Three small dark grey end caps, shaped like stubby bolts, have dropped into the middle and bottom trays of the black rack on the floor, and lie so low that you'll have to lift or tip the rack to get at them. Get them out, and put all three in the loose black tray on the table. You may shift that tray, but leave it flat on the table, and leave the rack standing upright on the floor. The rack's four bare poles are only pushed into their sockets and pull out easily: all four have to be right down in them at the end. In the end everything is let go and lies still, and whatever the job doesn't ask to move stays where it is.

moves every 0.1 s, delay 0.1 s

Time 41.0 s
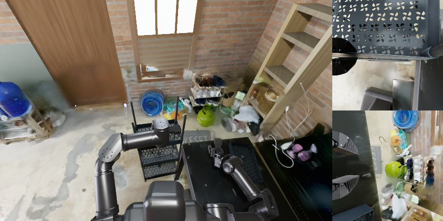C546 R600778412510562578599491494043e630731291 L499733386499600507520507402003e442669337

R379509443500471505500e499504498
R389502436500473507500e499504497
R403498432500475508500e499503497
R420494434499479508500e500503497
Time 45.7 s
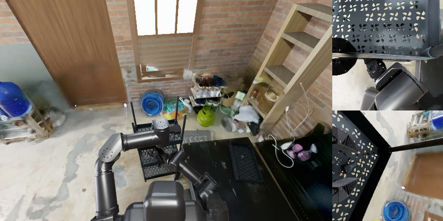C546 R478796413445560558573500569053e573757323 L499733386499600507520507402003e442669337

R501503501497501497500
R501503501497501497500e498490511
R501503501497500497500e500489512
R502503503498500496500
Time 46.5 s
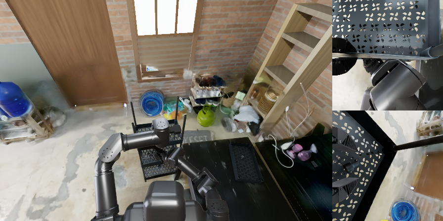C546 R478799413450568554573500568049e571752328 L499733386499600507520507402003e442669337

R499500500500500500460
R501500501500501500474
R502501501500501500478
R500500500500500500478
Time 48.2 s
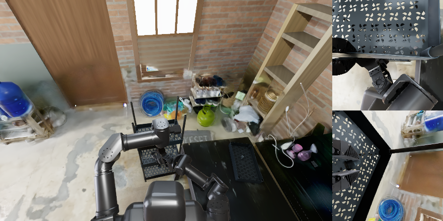C546 R484791406442552563573500568022e586756320 L499733387499600507520507402003e442669337

R508491492503500503490
R508491492503501503490
R508491492503501503490
R508491491503500503490
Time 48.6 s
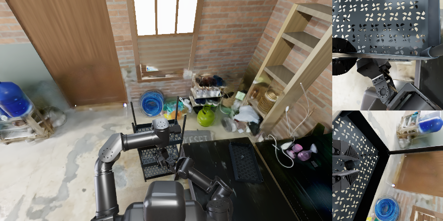C546 R487788403440547565573500568022e592757315 L499733387499600507520507402003e442669337

R509491491503500503490
R505494495
R502498498
R500498500
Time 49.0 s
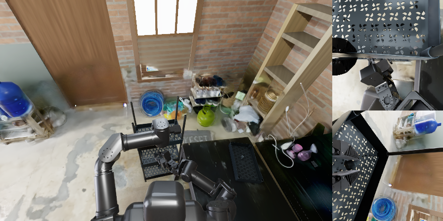C546 R489786400439544566573500568022e596757312 L499733387499600507520507402003e442669337

hold
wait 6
R506497499500501501490e505498498
R520490494499504501490e519493494
R537484485498506501490e535485488
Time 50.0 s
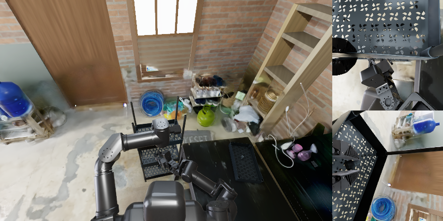C546 R492784399440543567575501567022e599755311 L499733387499600507520507402003e442669337

R548477475498507501490e547476482
R553475464496508500490e552467477
R550476453494507498490e551460476
R545479446493506496490e545456476
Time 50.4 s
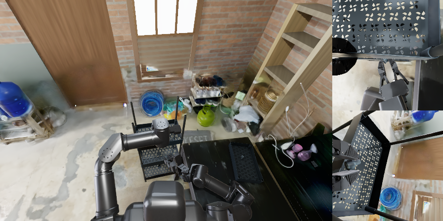C546 R512776387448547571582505557022e617745303 L499733387499600507520507402003e442669337

R537484446493504494490e536457479
R526490454494502494490e525464484
R514494471496501496490e514477490
R505498488e505491496
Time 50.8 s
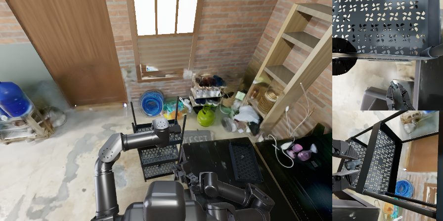C546 R526770367456557569586504551022e630729295 L499733387499600507520507402003e442669337

R501499498
hold
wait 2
R503502504500501500490e500500499
R514504516500505499490e500501498
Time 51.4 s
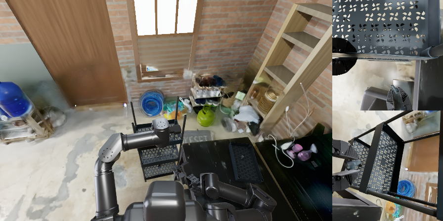C546 R526770366457558569586503551022e631728294 L499733387499600507520507402003e442669337

R529508534500510497490e500501497
R546510549501514496490e500502497
R563511559501518496490e501502494
R579511563499522496490e501503493
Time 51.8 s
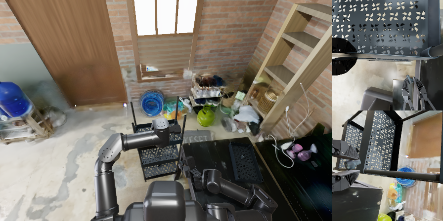C546 R541773381471559575593499536022e631728293 L499733387499600507520507402003e442669337

R595510562499525496490e501504493
R611507558499527497490e501503491
R622507547497529498490e502502490
R630506533497530500490e502502490
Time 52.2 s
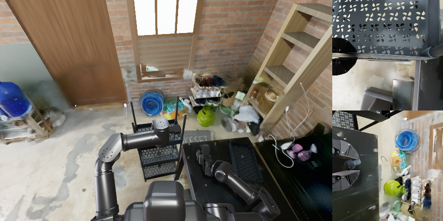C546 R577776401498561579600495506022e631729290 L499733387499600507520507402003e442669337

R632505517498530501490e502502488
R630506501497530502490e502502488
R622506488497528503490e502501489
R610505478498526504490e502500489
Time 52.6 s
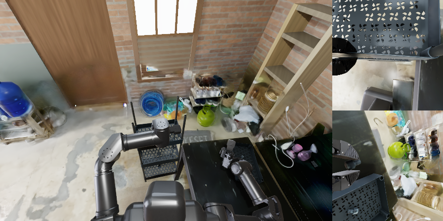C546 R637779407533565569591496460022e632730285 L499733387499600507520507402003e442669337

R593506472498522505490e502500490
R574506471498518504490e501500492
R554504476499514503490e501500494
R531504484499508502490e500500497
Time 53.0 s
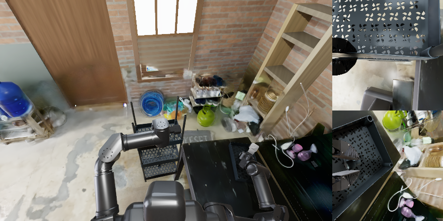C546 R672780396548568555576499435022e633729281 L499733387499600507520507402003e442669337

R512503493499503501490e500500499
R502502498
hold
hold
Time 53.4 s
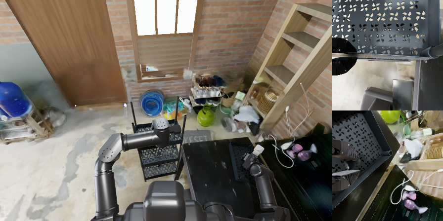C546 R677781393550569552572500431022e633730280 L499733387499600507520507402003e442668337

hold
R500506500 L500497499
R500511500 L500493498
R499515500 L501489497
R499515500 L501488497
R499514500501500500490 L501488497
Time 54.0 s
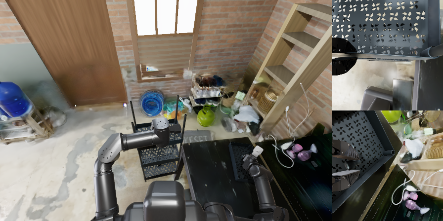C546 R677785393550570552572500431022e632731280 L499729386499600507520507402003e442666336

R499514500 L500488497e505482490
R499515500 L500487497e505481489
R499515500 L500484498
R500514500 L499486500
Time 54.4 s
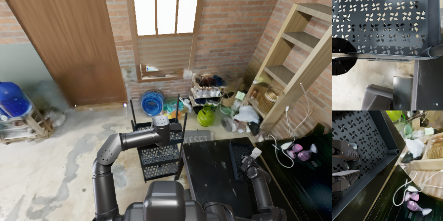C546 R677790393550569553572500431022e631733280 L499724384499600506520507402003e443660333

R500514500 L500488497
R499514500 L501488497
R499513501 L501487497e506484489
R499511500 L501487497e507483487
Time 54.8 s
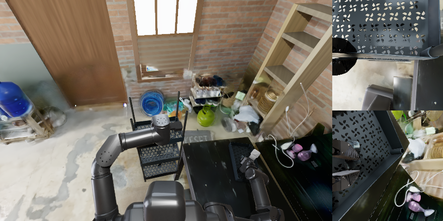C546 R677795393550569553572500431022e630735281 L499720383499600507520507402003e444657331

R499509500 L499485499
R499505501500500500522 L498486500
R499502501500500500523 L500487498
R500500501500500500519 L501487497
